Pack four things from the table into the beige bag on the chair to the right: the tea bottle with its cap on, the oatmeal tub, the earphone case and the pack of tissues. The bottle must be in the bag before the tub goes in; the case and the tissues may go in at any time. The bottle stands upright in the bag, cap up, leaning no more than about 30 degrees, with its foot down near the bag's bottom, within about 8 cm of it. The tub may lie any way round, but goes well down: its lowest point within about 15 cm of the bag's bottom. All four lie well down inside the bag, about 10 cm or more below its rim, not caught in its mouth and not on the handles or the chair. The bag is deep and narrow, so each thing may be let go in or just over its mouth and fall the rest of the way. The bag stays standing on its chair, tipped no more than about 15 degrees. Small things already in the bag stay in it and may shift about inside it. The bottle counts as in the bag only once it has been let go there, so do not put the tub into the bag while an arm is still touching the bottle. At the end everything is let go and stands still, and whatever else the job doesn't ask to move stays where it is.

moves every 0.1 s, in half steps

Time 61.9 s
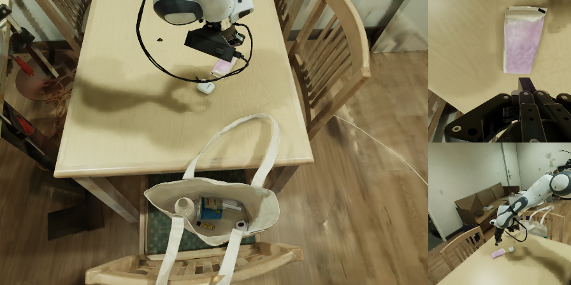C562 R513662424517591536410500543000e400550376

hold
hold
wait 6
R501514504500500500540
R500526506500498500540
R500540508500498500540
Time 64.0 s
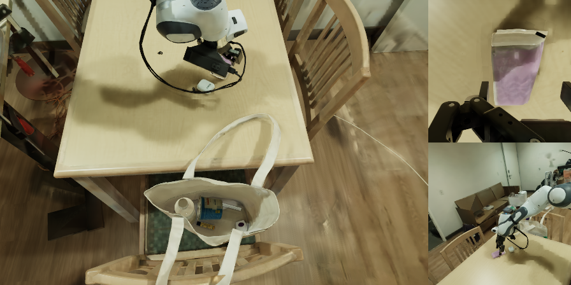C562 R510679426514592536410497544082e400563380

R521538499500496492500
R520536497500496492500
R520532497499496493500
R517530497500498494500
R517532497500498494500
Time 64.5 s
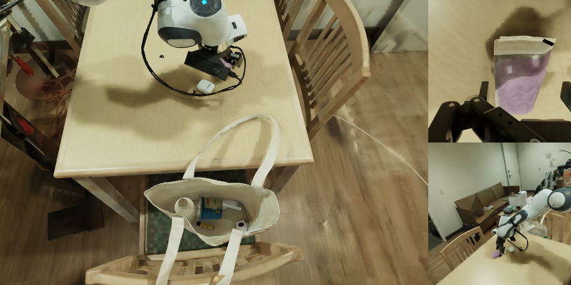C562 R511684427515592536410497544082e400567381

R514526497500496494500
R514524497500496494500
R513520496500496494500
R513516496
R511514497e496524516
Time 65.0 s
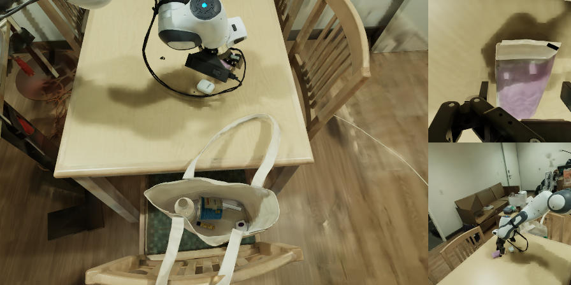C562 R511686426516592536410498544082e399570382

R511514497e496522516
R511512497
R510510499
R508506497
R506504497
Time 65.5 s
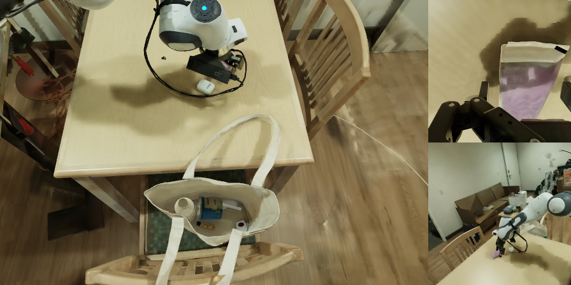C562 R512687426517591537410500543082e399572384

R503502497
hold
hold
hold
hold
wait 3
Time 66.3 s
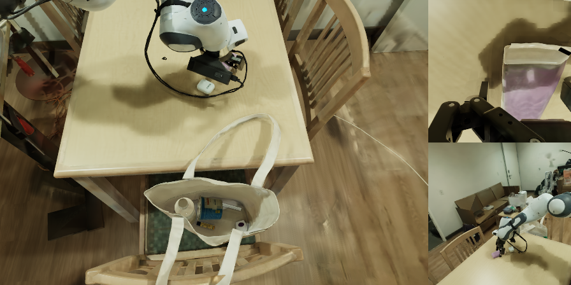C562 R513687426518591537410500543082e399573384

R499498499499500501460
R499498499499500501460
R499498499499500501460
R500498500500500500460
R497502497500500500460
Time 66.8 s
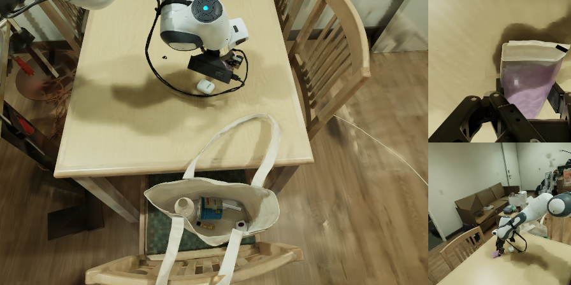C562 R513686427517591537409500543048e399573384

R496506499499500501460
R493502496499500501460e501490496
R493502496499500501460
R493502496499500501460
R493502496
R493502496
R493502496
R493502496
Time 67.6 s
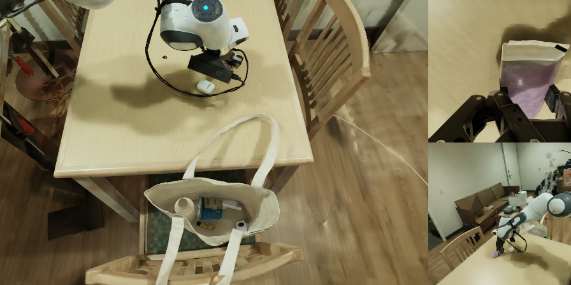C562 R513686426517591537409500542044e399572384

R493490496
R494478497
R494454497
R499430499
R497402494
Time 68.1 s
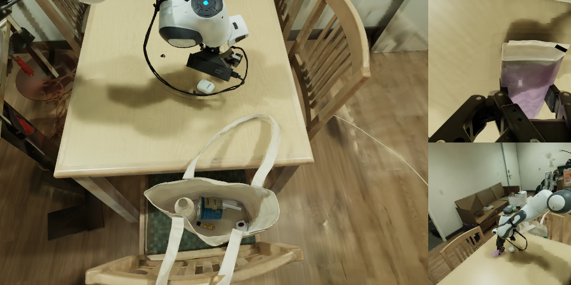C562 R512683425516592536409500541044e400566383

R496384490
R489378486
R483380486
R483410494
R486442506504504499490
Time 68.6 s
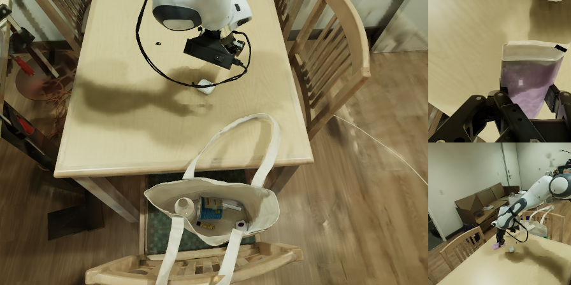C562 R511666420515593534409500542044e400550378

R489466517506502497490
R496480524507502496490
R503482525507502496490
R510480524507504496490
R510478518504502496490
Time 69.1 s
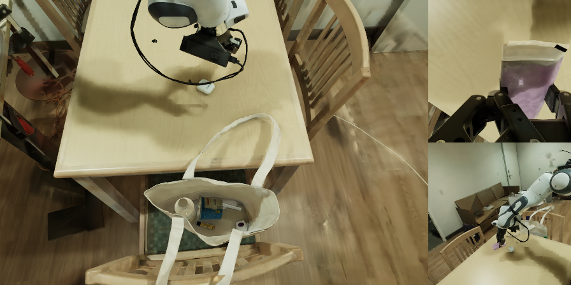C562 R510664421516592536409499542044e399547377

R508482511
R504490504
hold
hold
R500504497
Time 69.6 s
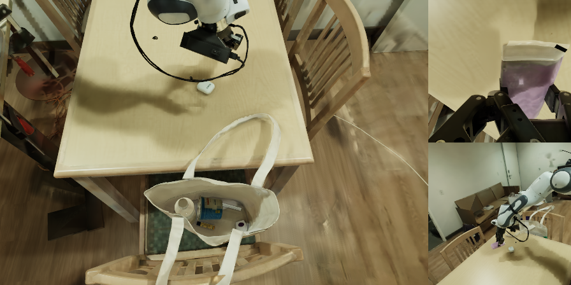C562 R510662423517592537410500543044e399546377

R501504499
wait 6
R503502475501508499490
R506500449501514499490
R506500424501522499490
R503498407501526499490
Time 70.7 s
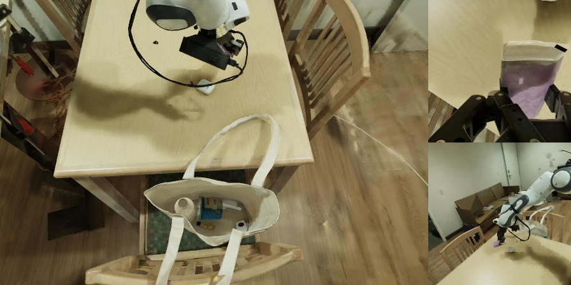C562 R512663416521591536413501549044e399545374

R499494402501526499490
R496490402501528499490
R493486405503528500490
R493486408501528501490
R493486408501528501490
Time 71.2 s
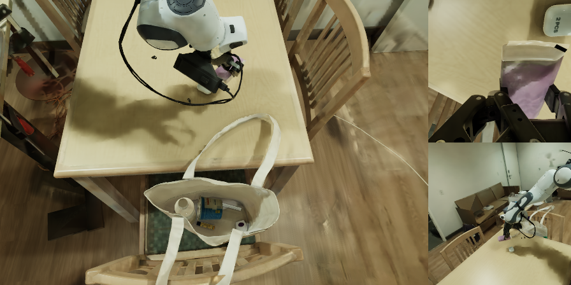C562 R514663397528590532423502563044e397543366

R493486408501528501490
R494488409501528499490
R493488408501528499490
R493488408503528500490
R493488408503528500490
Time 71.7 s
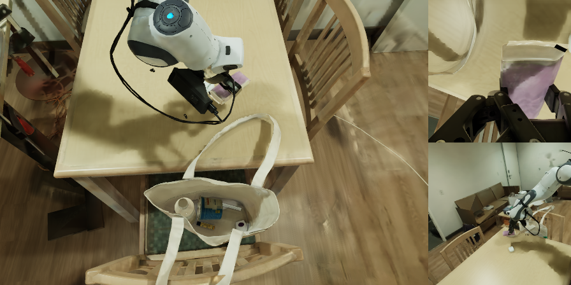C562 R515662381535590528433503575044e396541361

R496488408503528500490
R497488409503528500490
R496490411503528500490
R496490411501528499490
R499490411501528499490
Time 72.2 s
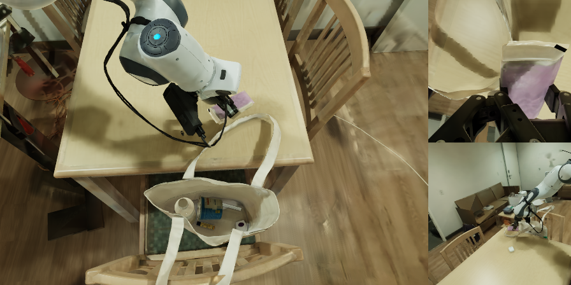C562 R515661361541589521449503586044e394541356

R499492411501528499490
R499492411503528500490
R503492409503528500490
R506490409503528500490
R510490408503528497490
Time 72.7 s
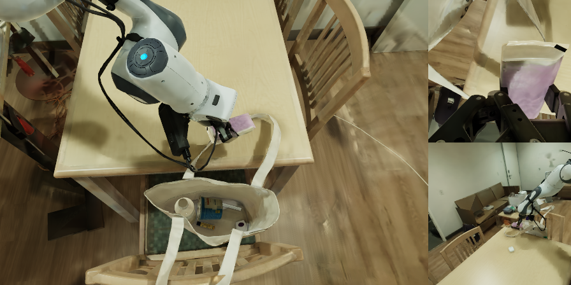C562 R515660344544588514465502594044e392541352

R513492408503528497490
R513496408503530497490
R516498408503530497490
R519502408504528496490
R521506408503528494490
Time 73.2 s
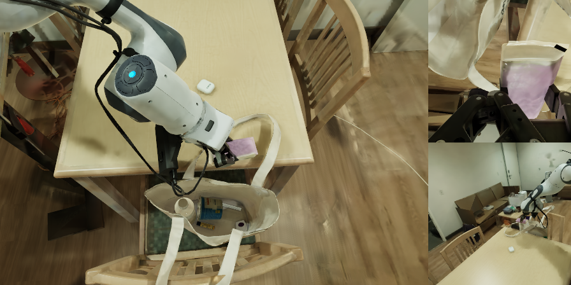C562 R515658326547588507482502598044e392542350

R520510407503528494490
R521518405503528494490
R523522407503530494490
R521520436504522496490
R521528445504520496490
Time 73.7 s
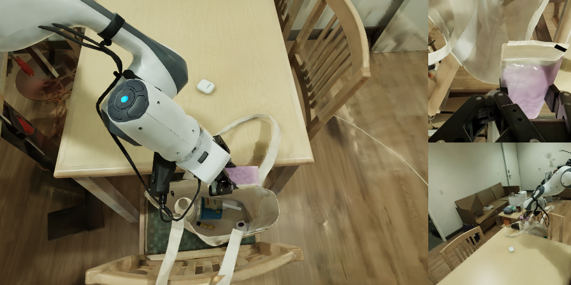C562 R515659309549587499499502600044e392547348

R521534453503518497490
R521536453503518497490
R521532468503512497490
R521532479503510497490
R520532486503508500490
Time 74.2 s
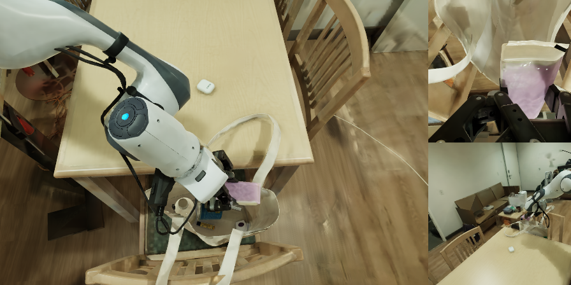C562 R516662302551586494509501600044e392554347

R518532487503508500490
R517530489503508500490
R516528490503506500490
R514528492503506500490
R513528493
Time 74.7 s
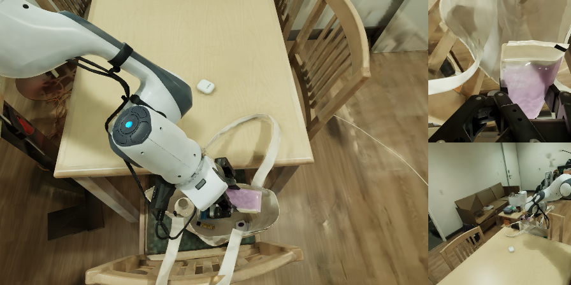C562 R517665299551586492513501599044e392559348

R513526496503506500490
R513522499
R511518503
R511514506
R510512507
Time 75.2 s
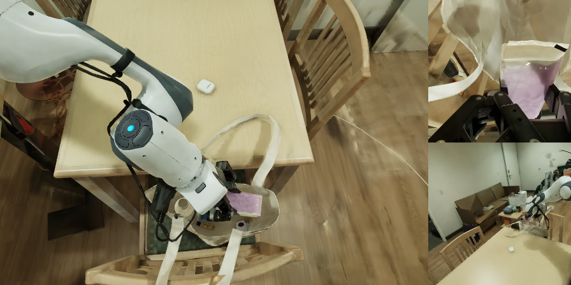C562 R517667297551585491516501599044e392562348

R510512507
R508512506
R508510506
R508504503
R507500499
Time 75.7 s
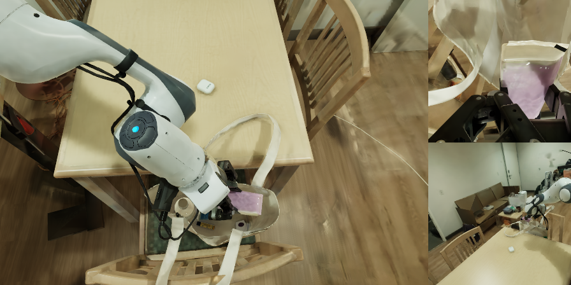C562 R518669298550586492516500599044e393565349

R503496497
R500496494
R497498497
hold
hold
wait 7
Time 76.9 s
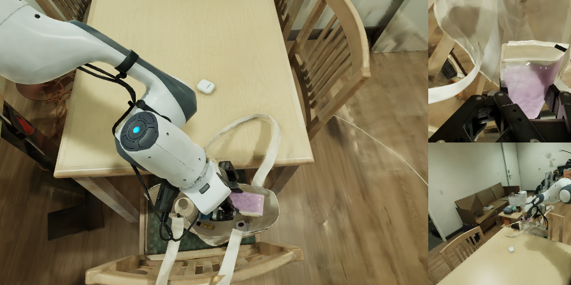C562 R519669298551586492516500599044e393565349

hold
hold
R500496503500498500530
R501496501500498500530
R501496501500498500530
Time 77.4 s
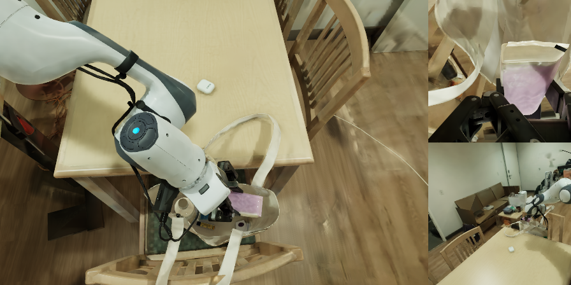C562 R518669298550586492516500599056e393565349

R501496501500498500523
R501496501500500500514
R500496500500500500505
R500496500
hold
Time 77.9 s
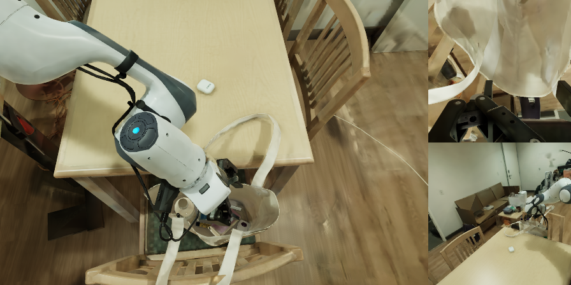C562 R519669298551586492516500599074e393565349

hold
hold
hold
hold
hold
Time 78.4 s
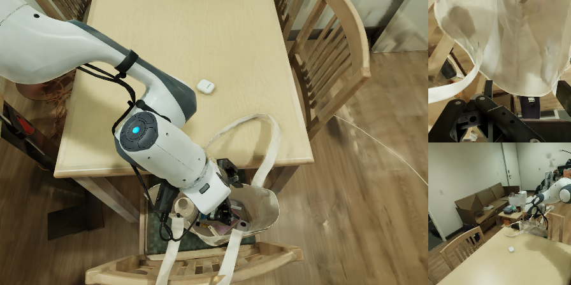C562 R519669298551586492516500599074e393565349

hold
hold
hold
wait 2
R497480517501502504500
R493458535503506508500
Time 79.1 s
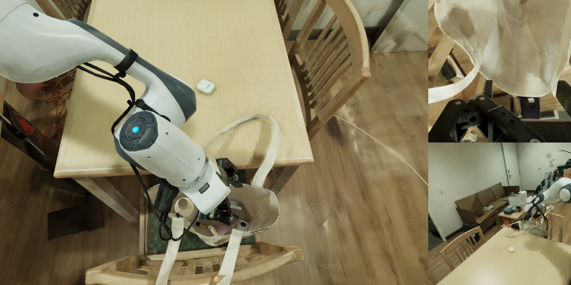C562 R518668299550586492516500599074e393563350

R487448558504510513500
R482442578504512516500
R473456589504514518500
R466470593506516520500
R462486592506516520500
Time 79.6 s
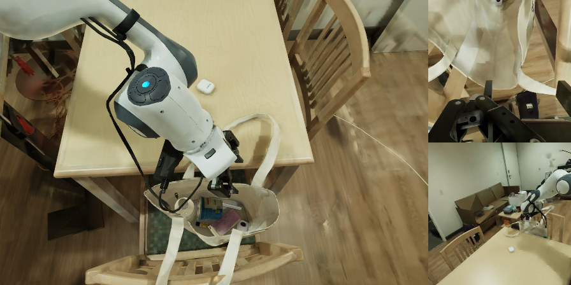C562 R517660313543590493520498598074e395549357

R460498590504518518500
R462504589506518517500
R466506590504516516500
R470506592504516516500
R473504592504516516500
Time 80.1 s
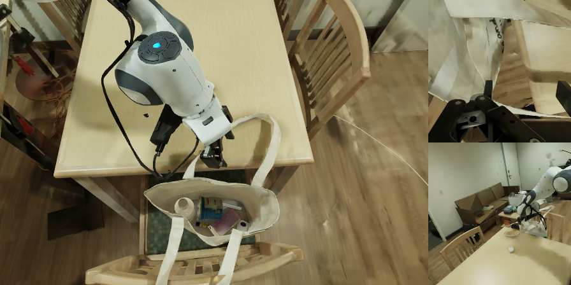C562 R512662330534594493527497596074e397541367

R476502592504516516500
R477502590503516514500
R480502590504516513500
R480502590504516513500
R481504592504514513500
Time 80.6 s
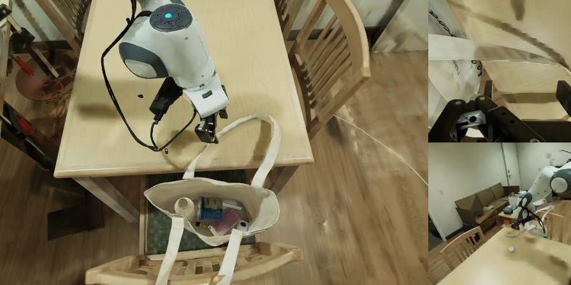C562 R507664346526596494533497594074e397538376

R481502592503514514500
R483502593503514514500
R484502595501516513500
R487502595501516513500
R487504595503516511500
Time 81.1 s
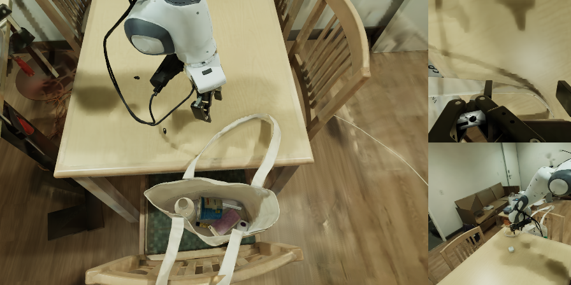C562 R502666365516599496539497592074e397536386

R487504595503514511500
R487504592503514511500
R487504592501514513500
R489502593501514513500
R493502589501514510500
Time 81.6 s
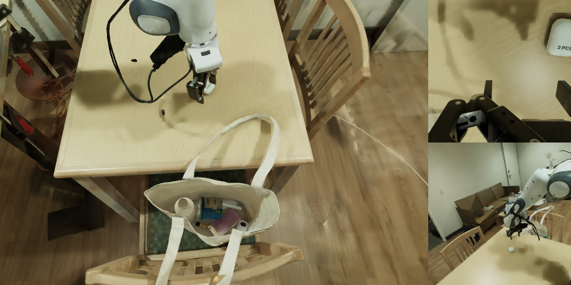C562 R497668382507600498545498589074e396536394

R498500581501514510500
R504500569501512507500
R511498545499510504500
R516498538500508503500
R517500534500508503500
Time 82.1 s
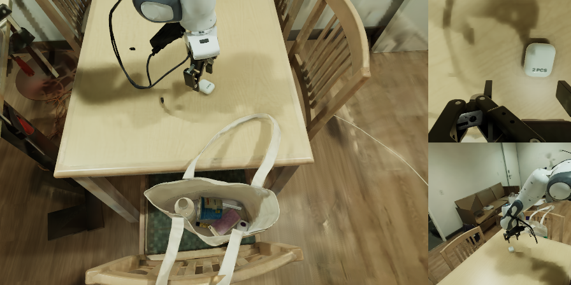C562 R494668392502600500549499587074e396535398

R517502534500508503500
R518502535499508501500
R520504534499506501500
R520504534499506501500
R520506534499506501500
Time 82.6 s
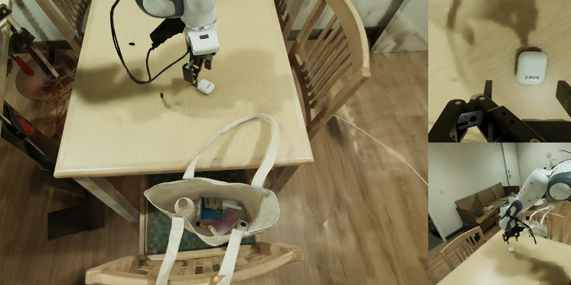C562 R493668396499600500550500586074e395535399

R521506533500506500500
R523508525
R524508521
R525508517
R524508516
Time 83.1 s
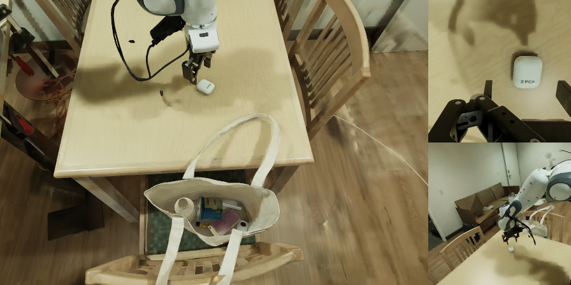C562 R492668398498600501552500586074e395536400

R525506514
R527504510
R524498507
R518494501
R511492500
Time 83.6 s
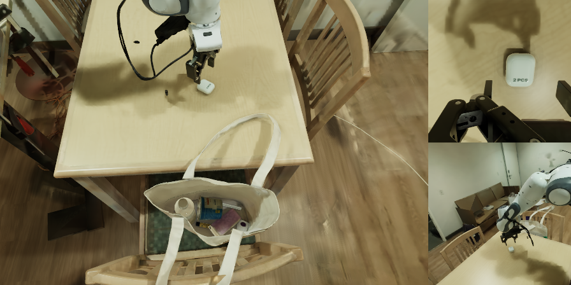C562 R495670400499600500552500585074e396539401

R503494497
R500496497
R496498499
R496500499
R494500500
R494500500
R496500499
R496500499
R496500499
R497500500
R497500500
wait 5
R500526506500502500500
R500548508500504500500
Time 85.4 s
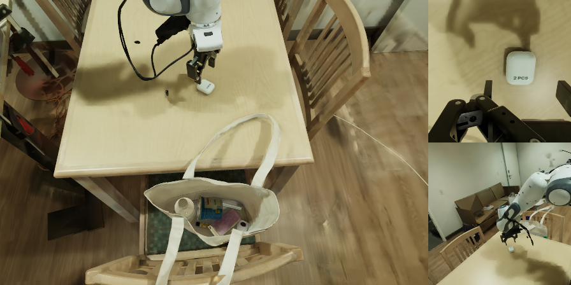C562 R495670399499600500553500585074e396539401

R501556510
R507564507
R517562506
R524556504499504493500
R527550504499504493500
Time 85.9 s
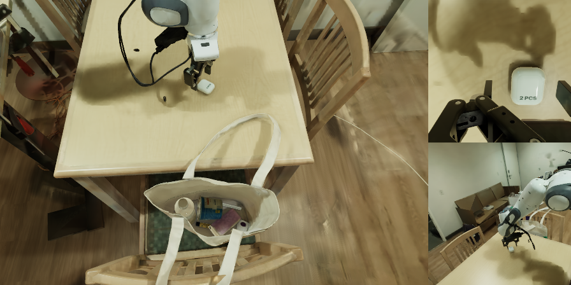C562 R492679400496600500553502585074e397545402

R527538504500502492500
R527532504501502493500
R527528504501502493500
R525528503500502494500
R525530503500502494500
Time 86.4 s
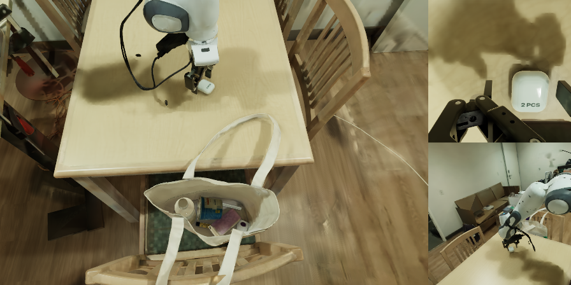C562 R492683400497600500553502584074e398549401

R525530503500502494500
R524528504500502494500
R524522504500502494500
R524516504501502493500
R523512503501502493500
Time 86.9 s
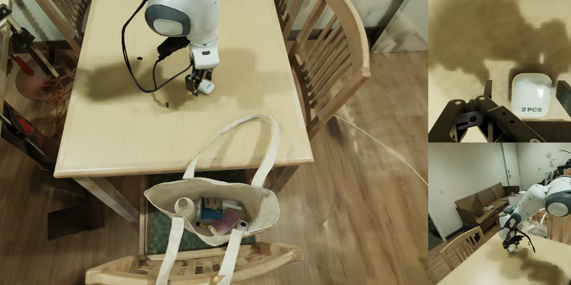C562 R493686400497600499553502585074e398552401

R523510503501502493500
R523510503500502494500
R517510503
R513510501
R507508501
